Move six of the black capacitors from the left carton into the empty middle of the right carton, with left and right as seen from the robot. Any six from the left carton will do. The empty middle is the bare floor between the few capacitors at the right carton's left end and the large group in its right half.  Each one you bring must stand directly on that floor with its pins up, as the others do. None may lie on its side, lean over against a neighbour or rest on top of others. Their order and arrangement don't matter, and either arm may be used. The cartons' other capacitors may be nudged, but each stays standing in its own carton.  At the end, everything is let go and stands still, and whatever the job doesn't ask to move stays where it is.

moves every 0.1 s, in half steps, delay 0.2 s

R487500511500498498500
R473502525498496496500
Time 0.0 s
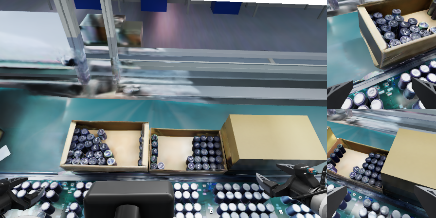C547 R599653323468557576592500539089e593622202 L393683320527559576593503464090e429666217

R435504549496488492500
R408504569495484488500
R386506576493476484460
R376508574493472482460
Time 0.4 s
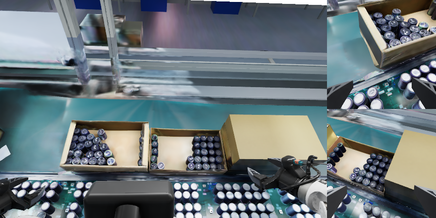C547 R591654331468560574591497542089e599622208 L393683320527559576593503464090e429666217

R368512569491468479466
R366516563491468478485
R365518553491466474494
R363522545489464473500e528432690
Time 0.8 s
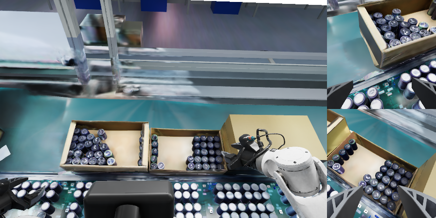C547 R564657348465570562579486559043e615617237 L393683320527559576593503464090e429666217

R364524537487464471500
R362528531487462471500
R361528525489462471500
R361530519489464471500
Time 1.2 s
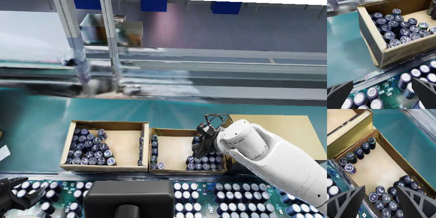C547 R540661355466580549561479576042e618607270 L393683320527559576593503464090e429666217

R359532509489464471500e381428658
R362534505489466473500e359424637
R368536505491468472500
R364538501491470474500
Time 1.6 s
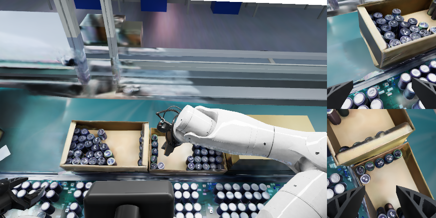C547 R512668358473590534536477591042e598596305 L393683320527559576593503464090e429666217

R362540499491472478500
R366540501491474478500e316470542
R368544503493478480500e313480520
R367542507497480482500
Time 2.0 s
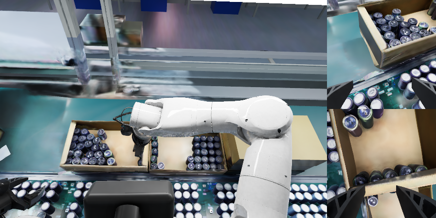C547 R480677358484597520509481598042e561589322 L393683320527559576593503464090e429666217

R376544505499488490500
R380546504500494496500
R416536502e395524472
R444522501e429510474
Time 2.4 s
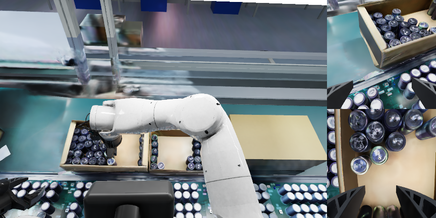C547 R457684359490598517499483598042e532589323 L393683320527559576593503464090e429666217

R479508509
R494504502
hold
hold
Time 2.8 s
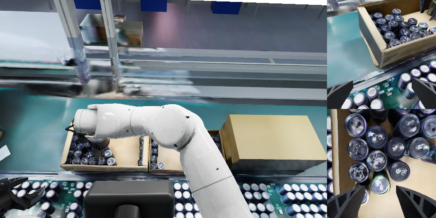C547 R447688359491598517498483598042e518593320 L393683320527559576593503464090e429666217

hold
R502512504502510502500
R504524506502520504500
R504534500498512502500
R502536502e484514495
R500540508e480514493
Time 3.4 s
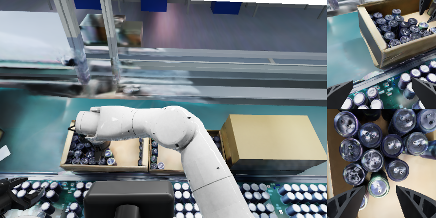C547 R448691360491598519506481598042e519596320 L393683320527559576593503464090e429666217

R501544510
R502532504
R500518500
R498506502500500500481
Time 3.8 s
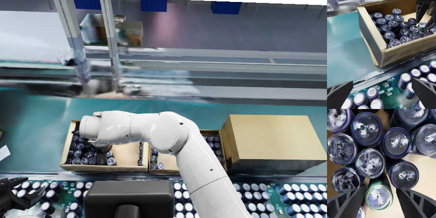C547 R448700361491598519506482598042e517600320 L393683320527559576593503464090e429666217

R498502500500500500481
R498500500500500500488
R500500500500500500488
R500500498500500500488
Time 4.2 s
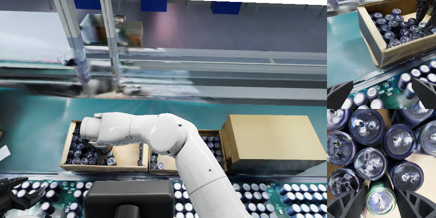C547 R448701361491598518507482598035e516602320 L393683320527559576593503464090e429666217

hold
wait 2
R500482496
R500466494
R498422492
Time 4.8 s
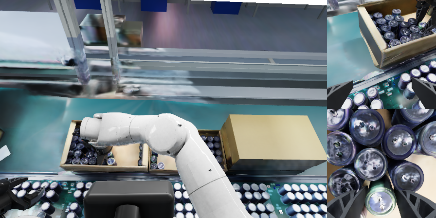C547 R448701361491598518506482598035e516601320 L393683320527559576593503464090e429666217

R501392484
R503394490502502502490
R508414492502504502490e513426481
R547440513502510502490e535430488
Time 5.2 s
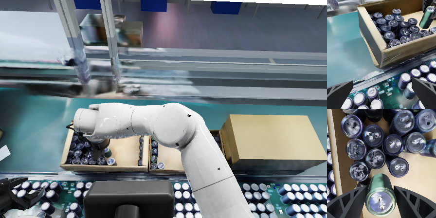C547 R448685358491598518507483598035e520590319 L393683320527559576593503464090e429666217

R588456537504516500490
R620472550502526502490
R627478551502532506490
R633486551500536506490e585456490
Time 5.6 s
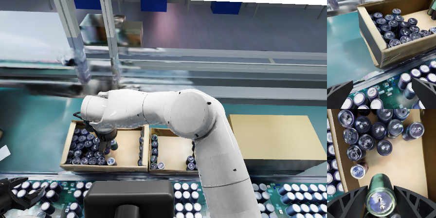C547 R460673361491598519517482597035e529578318 L393683320527559576593503464090e429666217

R631490553500536506490e571456482
R635496559502538504490
R633504557500540506490
R625528557500538508490
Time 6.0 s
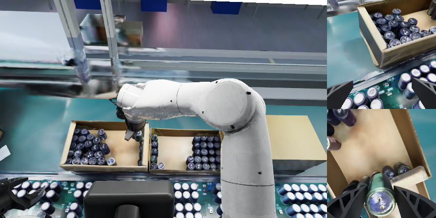C547 R486671371492597521541484590035e547571318 L393683320527559576593503464090e429666217

R617548558502536506490e542516504
R595584551500534504490e517538519
R573604550500530504490
R542626534498522504490
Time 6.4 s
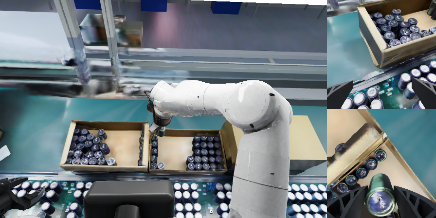C547 R510678383492597524565487575035e558575319 L393683320527559576593503464090e429666217

R522632531500516502490
R505616522500506500490
R503596518
R499558514
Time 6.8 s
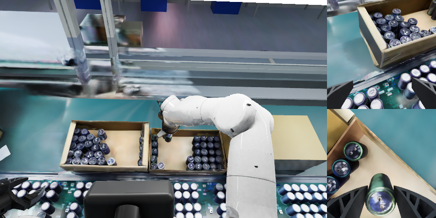C547 R518703390493597524575489565035e557590325 L393683320527559576593503464090e429666217

R500534508
R498512508
R500504504
hold
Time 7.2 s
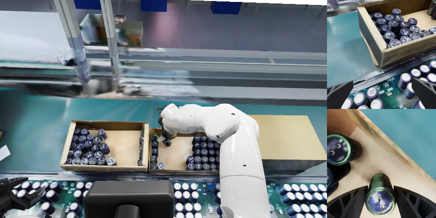C547 R518715392494597524575489565035e554600327 L393683320527559576593503464090e429666217

hold
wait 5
R500502500500500500514
R500504500500500500507
R500486496
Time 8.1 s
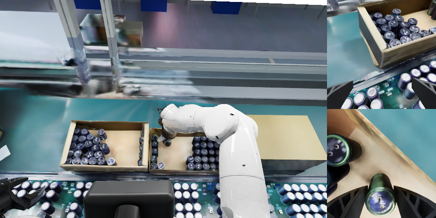C547 R518715393494597524575489565036e554600327 L393683320527559576593503464090e429666217

R500466492
R499422486500490500500
R495390478500478500500
R476380467502460500500
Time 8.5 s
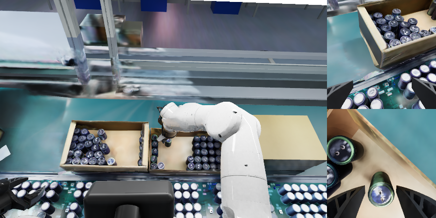C547 R518710391493597524574489566042e555596326 L393683320527559576593503464090e429666217

R458388454500444500500
R437420447500440500500e507442474
R427442448502442500500e497462482
R417470442500440502500
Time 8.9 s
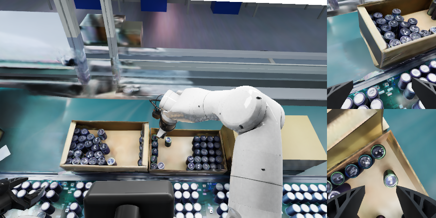C547 R511688384486597521548488587042e558579321 L393683320527559576593503464090e429666217

R415482449500440500500
R415500447500440498500
R414504451502440500500
R415508449500440500500
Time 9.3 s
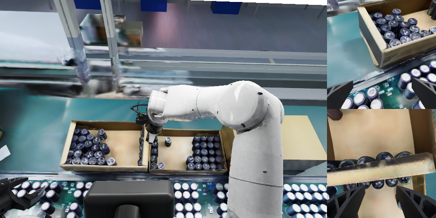C547 R494682373478597513505488599042e553574319 L393683320527559576593503464090e429666217

R413508449500440498500
R405510447500440498500e446524507
R399512445500438500500e442532507
R391522440500446502500
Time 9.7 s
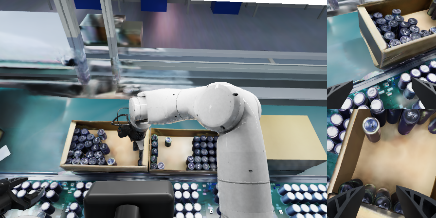C547 R477683362475597503461487591042e542575319 L393683320527559576593503464090e429666217

R391530442500452500500
R426534462498470500500
R461534486500490502500e478542509
R488520499e499526510
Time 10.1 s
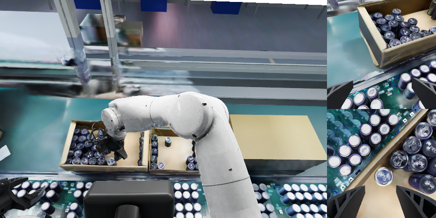C547 R456688351476597493430488570042e529582320 L393683320527559576593503464090e429666217

R494504496
R500496504
hold
hold
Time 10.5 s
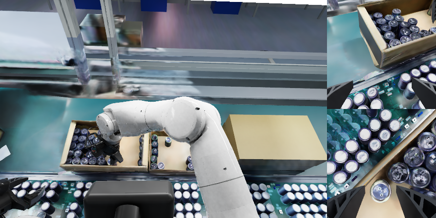C547 R453692350476597492428487568042e526587321 L393683320527559576593503464090e429666217

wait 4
R500520502
R500538506
R500552504
R498554506
R500538504e501542510
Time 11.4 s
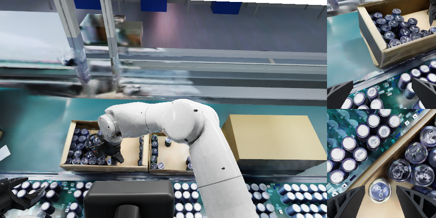C547 R453696351475597493428487568042e526590322 L393683320527559576593503464090e429666217

R500520502e510530509
R496506498498500500480
R498504498500500500480
R498502498500500500488
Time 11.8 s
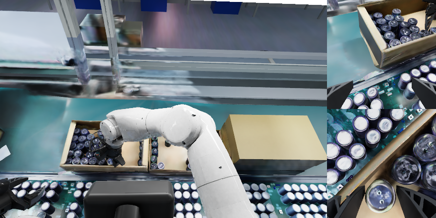C547 R453702352476597493428487568038e526597323 L393683320527559576593503464090e429666217

R498502498500500500488
R498502498500500500488
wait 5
R498486494
R498470492
R504428492
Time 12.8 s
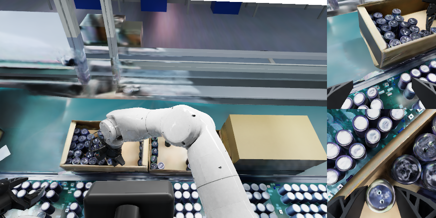C547 R453702352476597493428487568035e526596323 L393683320527559576593503464090e429666217

R515398491
R544394508500514504490e576434498
R575410522500524506490e602442499
R604438540500534508490
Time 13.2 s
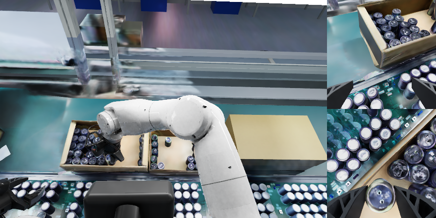C547 R455688350476597493429487569035e532586322 L393683320527559576593503464090e429666217

R614460548500540508490
R623480555500546508490
R623484557499548510490
R623490555499552510490
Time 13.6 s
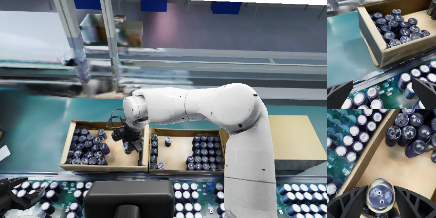C547 R476676359470595500450484585035e554578321 L393683320527559576593503464090e429666217

R623492557499554510490e610518472
R621500554499552510490e602530471
R619508558499552512490
R615526558499550510490
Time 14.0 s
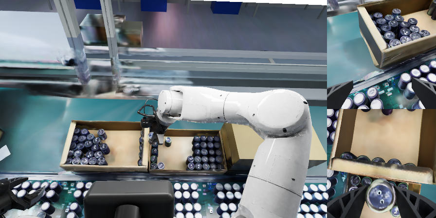C547 R501675371466593513487482597035e575579316 L393683320527559576593503464090e429666217

R615540560499548510490
R597570555498544508490
R581592554500540508490
R546614536500526506490
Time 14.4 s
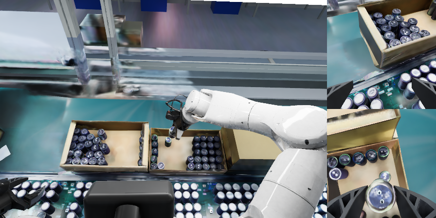C547 R524681383467591525523482596035e588587312 L393683320527559576593503464090e429666217

R524624529498518504490
R503608518498508502490
R499586518e475562521
R497552514e483544511
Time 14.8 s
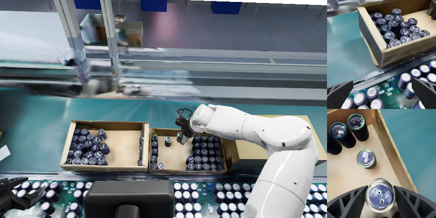C547 R533704391468590530540484590035e587601316 L393683320527559576593503464090e429666217

R498532506
R496510506
hold
R498496502
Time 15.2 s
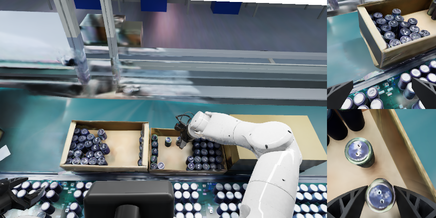C547 R533715393469590531541484590035e584609319 L393683320527559576593503464090e429666217

R498496502
R498496502
hold
hold
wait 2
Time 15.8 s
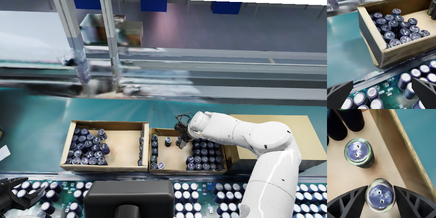C547 R533715393468590531541483590035e584609319 L393683320527559576593503464090e429666217

R500502500500500500514
R500504500500500500507
R500486496
R500468492
R501424488500496500500
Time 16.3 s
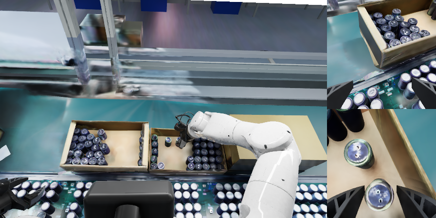C547 R533714393468590531541484590042e584608318 L393683320527559576593503464090e429666217

R497394480500494500500
R473380475502490500500
R448384463500486500500
R410410461500482500500
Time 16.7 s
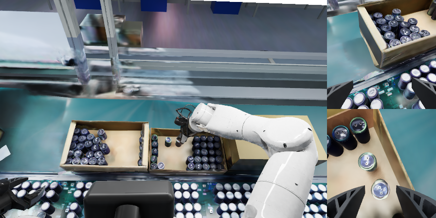C547 R531698390467590530537483591042e588599315 L393683320527559576593503464090e429666217

R388436462502480500500
R370470461500476498500e452496530
R366488467500476498500e438508539
R360504465500476500500
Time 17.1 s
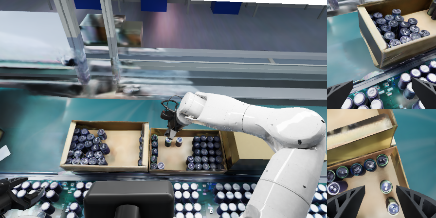C547 R512681382464590526525483595042e585590315 L393683320527559576593503464090e429666217

R362506467500476500500
R364508467500478500500
R364508467500478500500
R364510467500480500500
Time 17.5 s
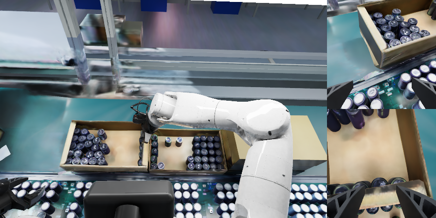C547 R484680376460590519508482598042e569592323 L393683320527559576593503464090e429666217

R361510469500482500500
R369518471500484498500
R377526473500486498500
R421534486500492500500e428542496
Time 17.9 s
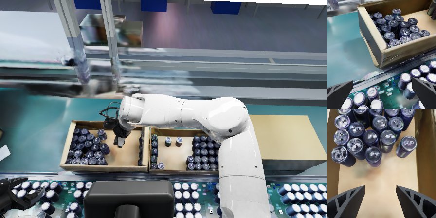C547 R452682369458590513493482598042e547597327 L393683320527559576593503464090e429666217

R458536496e462538498
R488522501
R496508500
hold
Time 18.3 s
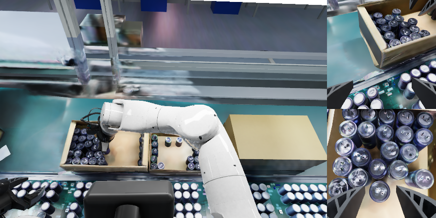C547 R441688367457590512489482598042e535602326 L393683320527559576593503464090e429666217

hold
R502504498
R502504498
hold
hold
